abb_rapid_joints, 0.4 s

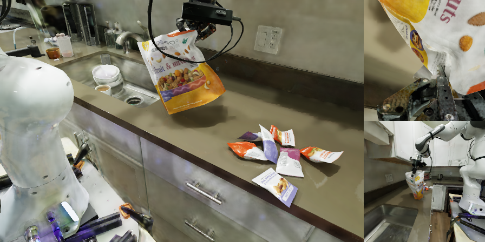R joints 28 -6 -27 -127 24 128 -60, 544 82 256, 12 35 -93, -76 64 14, 5. Camera -18 -462 493, 56 59 -58, 73 -69 1
MoveAbsJ [28.5,-6.3,-26.9,-127.1,24.2,127.9,-60.0], vmax, fine, tool0;
g_MoveTo 5.5;

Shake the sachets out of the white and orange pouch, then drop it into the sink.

MoveAbsJ [29.6,-6.9,-20.1,-124.0,2.3,123.2,-50.4], vmax, fine, tool0;
g_MoveTo 0.0;
